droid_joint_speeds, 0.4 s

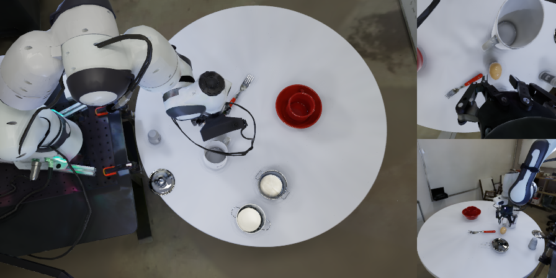R joints 0 35 0 -135 -1 170 -97, 483 8 75, 0 0 -100, -99 -15 0, 64. Camera 399 -397 1415, 5 25 -97, 98 -19 0

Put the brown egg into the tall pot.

[-0.01, 0.17, 0.01, 0.08, -0.04, 0.08, -0.03, 0.27]
